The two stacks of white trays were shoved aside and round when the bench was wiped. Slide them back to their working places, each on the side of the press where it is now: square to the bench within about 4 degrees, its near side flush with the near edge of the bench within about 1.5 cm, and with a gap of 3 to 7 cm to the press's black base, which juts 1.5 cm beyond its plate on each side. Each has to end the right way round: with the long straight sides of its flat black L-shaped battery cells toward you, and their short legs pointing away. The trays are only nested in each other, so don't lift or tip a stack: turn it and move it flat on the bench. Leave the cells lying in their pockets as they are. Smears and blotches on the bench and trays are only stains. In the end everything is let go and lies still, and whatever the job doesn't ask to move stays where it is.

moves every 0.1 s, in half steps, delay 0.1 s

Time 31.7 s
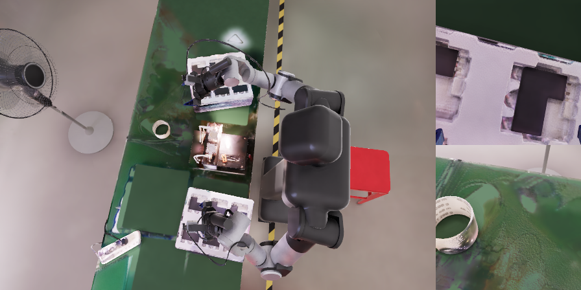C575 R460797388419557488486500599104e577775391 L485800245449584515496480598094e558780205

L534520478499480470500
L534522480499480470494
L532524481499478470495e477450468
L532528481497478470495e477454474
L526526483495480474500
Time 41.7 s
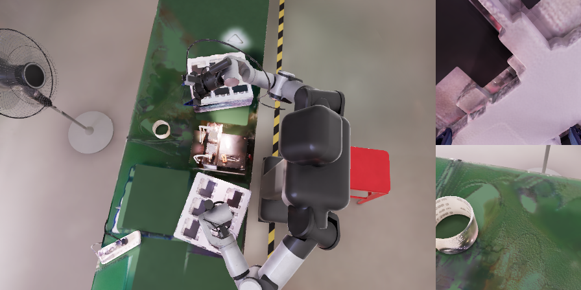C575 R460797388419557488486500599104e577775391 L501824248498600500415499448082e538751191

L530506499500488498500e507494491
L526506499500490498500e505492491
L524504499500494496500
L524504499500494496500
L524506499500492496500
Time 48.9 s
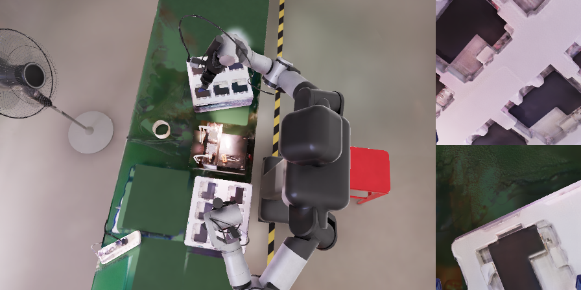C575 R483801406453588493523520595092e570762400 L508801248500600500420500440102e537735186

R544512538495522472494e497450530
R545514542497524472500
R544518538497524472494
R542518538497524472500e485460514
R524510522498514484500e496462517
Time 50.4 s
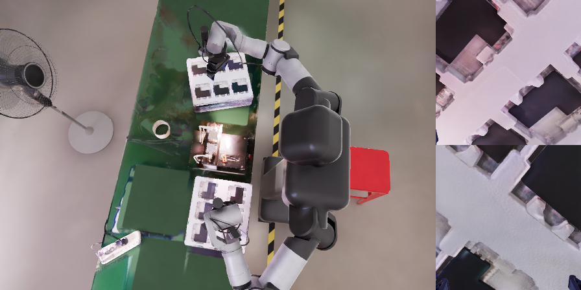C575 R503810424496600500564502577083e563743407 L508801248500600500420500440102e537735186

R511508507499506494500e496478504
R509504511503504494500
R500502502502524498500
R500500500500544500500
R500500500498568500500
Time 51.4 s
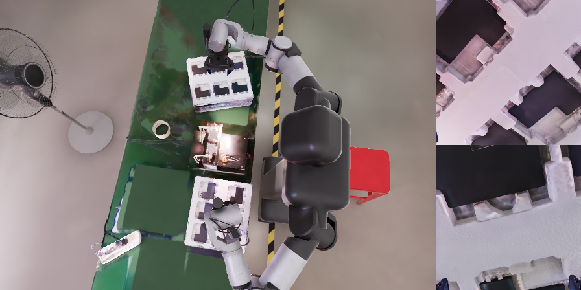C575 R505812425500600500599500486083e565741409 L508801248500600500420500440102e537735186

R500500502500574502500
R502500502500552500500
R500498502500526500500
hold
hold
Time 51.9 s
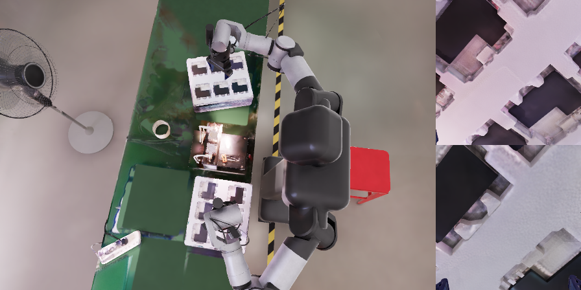C575 R505812424500600499580500440083e568742410 L508801248500600500420500440102e537735186

hold
R501514506
R499526510
R501534506
R498530504
R498520502
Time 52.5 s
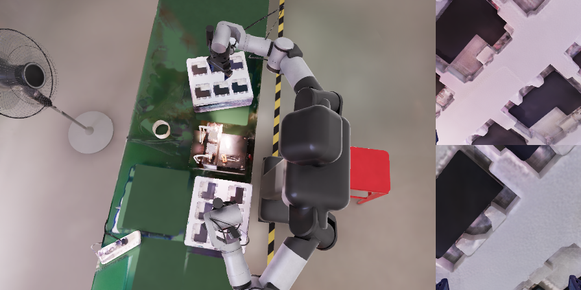C575 R505817426500600500579500439083e568744409 L508801248500600500420500440102e537735186

R498516498
R498514498
R500514498
R502516500
R502518498
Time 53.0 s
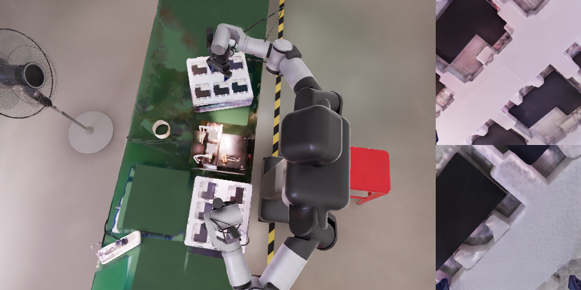C575 R504820426500600500579500439083e567745408 L508801248500600500420500440102e537735186

R502512498e500494502
R502508500e500492502
R500504504
R498504500500500500493
R498502498500500500493
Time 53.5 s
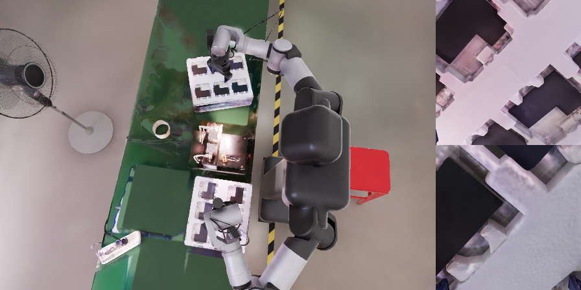C575 R505823426500600500579500439083e567745408 L508801248500600500420500440102e537735186

R498500498500500500486
R498500498500500500486
R498500498500500500486
R498500500500498500486
R498500500500498500493
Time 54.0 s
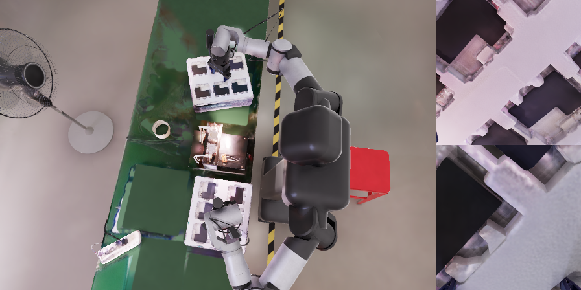C575 R505823426501600499579499439071e567745408 L508801248500600500420500440102e537735186

R498500500500500502493
R498500500500500502493
hold
hold
hold
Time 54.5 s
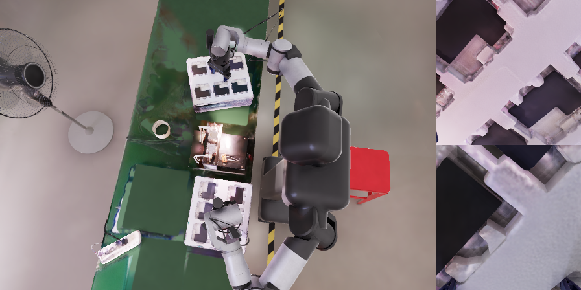C575 R505823426500600500579500439071e567745408 L508801248500600500420500440102e537735186

R500500498500496500490
R500498496
R503498494500492500490
R505498491500488500490
R509500489500484500490
R511500489500484498490
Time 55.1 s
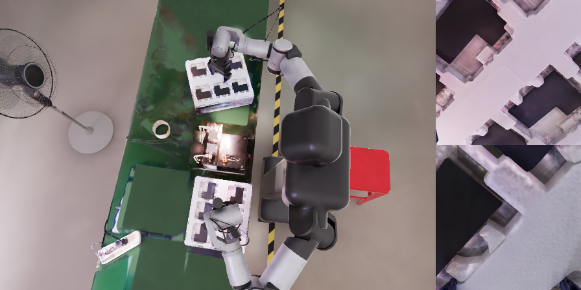C575 R505823425500600500583500444071e568745409 L508801248500600500420500440102e537735186

R513500489500484498490
R515500486500482498490
R515500486498482498490
R515500486498484498490
R515500486500484498490
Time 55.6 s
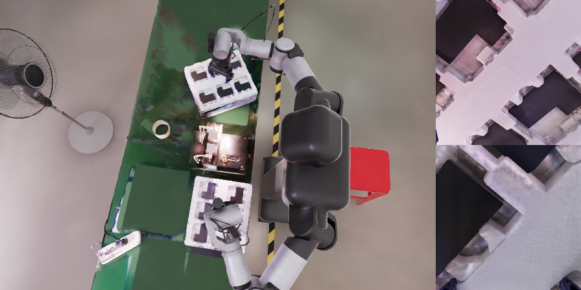C575 R507822423499600500590501457071e570745410 L508801248500600500420500440102e537735186

R515500486500482498490
R515502486498482498490
R515502486500482498490
R515502486500482498490
R514502484498482498490
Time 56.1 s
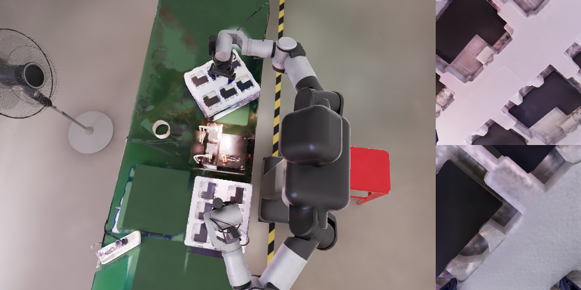C575 R509822420499600500596501472071e573744411 L508801248500600500420500440102e537735186

R517502486498482498490
R517502486500482498490
R517502486500484498490
R517502486500482498490
R517502486500482498490
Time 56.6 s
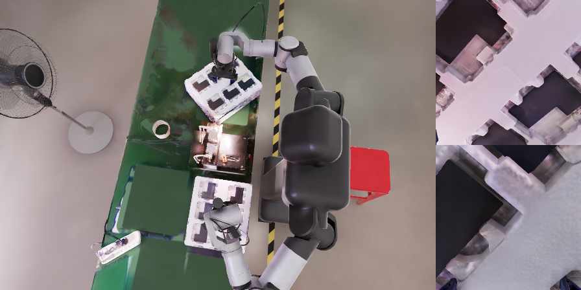C575 R511822417499600500599501486071e575744411 L508801248500600500420500440102e537735186

R516502484498482498490
R516502484498482498490
R516502484500482496490
R516502484500482496490
R518502484498482498490
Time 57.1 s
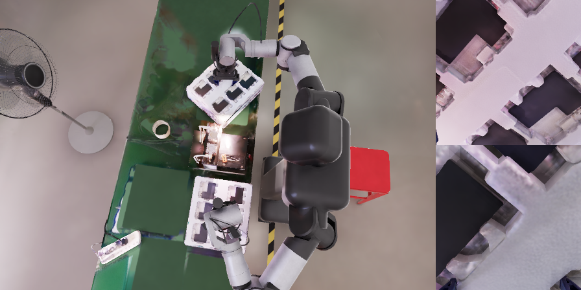C575 R513822415499600501600501502071e577743412 L508801248500600500420500440102e537735186

R519502486498482498490
R517502486500482498490
R517502486500482498490
R517502486498482496490
R517502486498482496490
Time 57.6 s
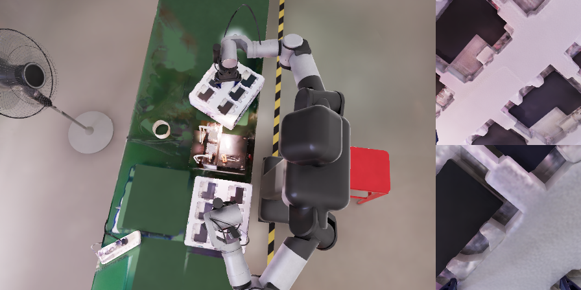C575 R516822412499600500599501517071e579742413 L508801248500600500420500440102e537735186

R518504484500482498490
R518504484500484498490
R519502486500482496490
R521502486498482496490
R521504486498482496490
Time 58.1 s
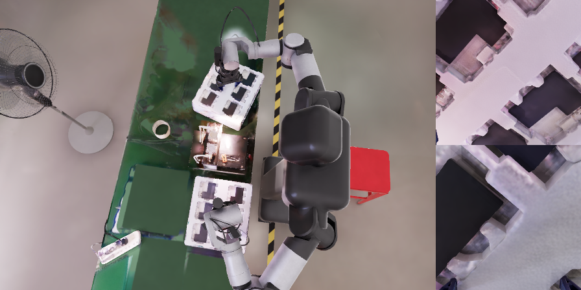C575 R518822410499600500595501531071e581742413 L508801248500600500420500440102e537735186

R521504486500482498490
R520504484500482498490
R519504486500482496490
R519504486498482496490
R521504486500480496490
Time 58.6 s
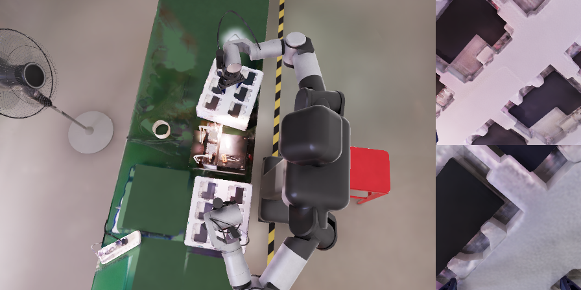C575 R520822408499600500589501545071e582741414 L508801248500600500420500440102e537735186

R523504486500482496490
R521504486500482496490
R523504488500482496490
R521504488500484496490
R519504490500486496490
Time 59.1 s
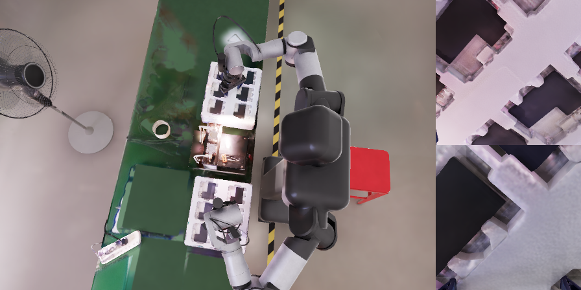C575 R523822405499600500582501558072e584740414 L508801248500600500420500440102e537735186

R517504492500490496490
R515504492498492496490
R514504495498494496490
R514504497
R512504497
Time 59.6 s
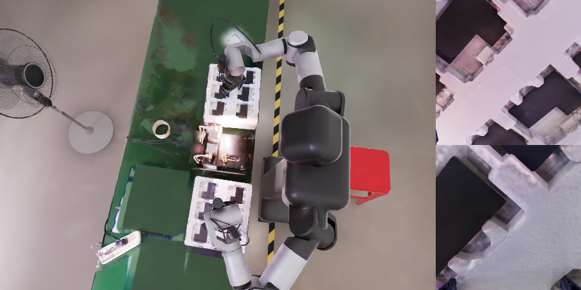C575 R524822404499600500578501563072e584739415 L508801248500600500420500440102e537735186

R512504497
R512504497
R512504497
R510504499
R510504499
R510504499
R510502499
R510502499
R510504499
R510504499
R510504499
R506502499500502498490
R502500502500506498490
R502500502500504498514
R502500502500502498505
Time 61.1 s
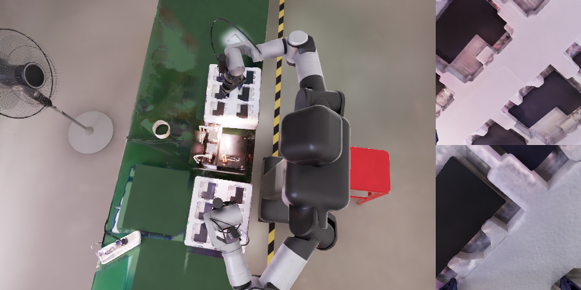C575 R524822404499600500578501563073e584739415 L508801248500600500420500440102e537735186

hold
hold
hold
hold
hold
R500486502
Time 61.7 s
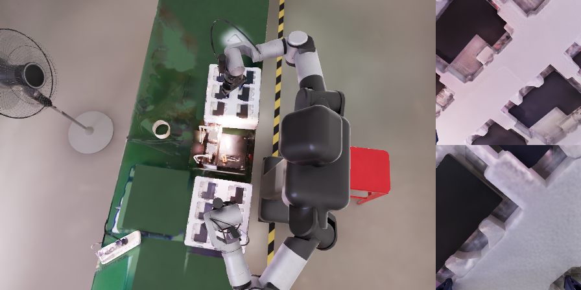C575 R524822404500600499578500562077e584739415 L508801248500600500420500440102e537735186

R500474502
R502446498502500500510
R504426496502500502511
R507418489500500504518
R518422484500500502512
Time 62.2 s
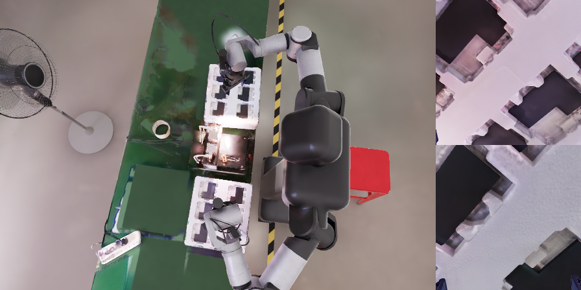C575 R525812403501600500579500562086e585734416 L508801248500600500420500440102e537735186

R519440486502498500512
R513458489502498500507
R507480493
R500494500e504482500
Re502488500
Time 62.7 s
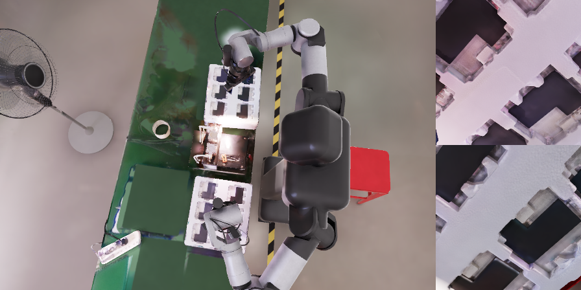C575 R529799400501600500578499562103e588724417 L508801248500600500420500440102e537735186

hold
hold
hold
hold
hold
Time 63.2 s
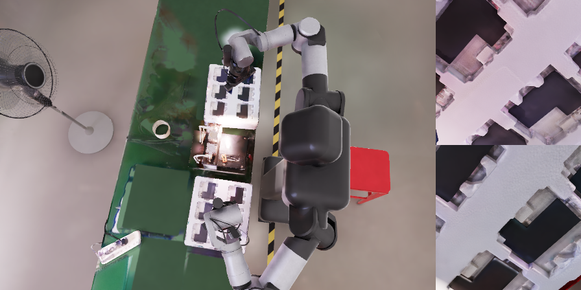C575 R530799400501600500579499562103e588723417 L508801248500600500420500440102e537735186

hold
hold
hold
hold
hold
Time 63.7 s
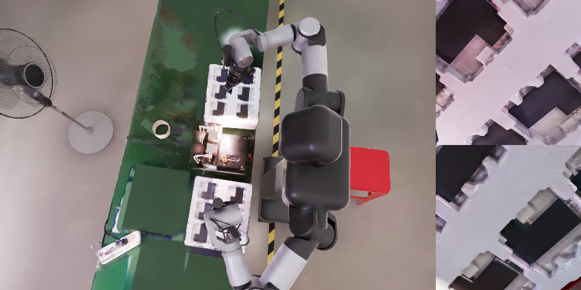C575 R529799400501600500578500562103e588722417 L508801248500600500420500440102e537735186

hold
hold
hold
hold
hold
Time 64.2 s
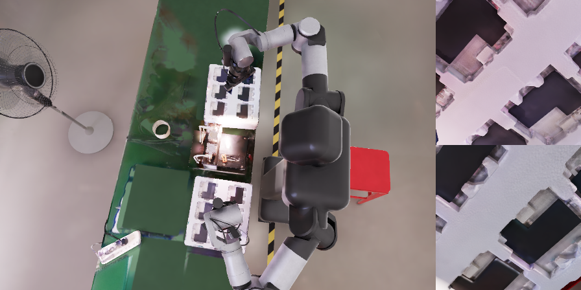C575 R529799400501600500578500562103e588722417 L508801248500600500420500440102e537735186

done
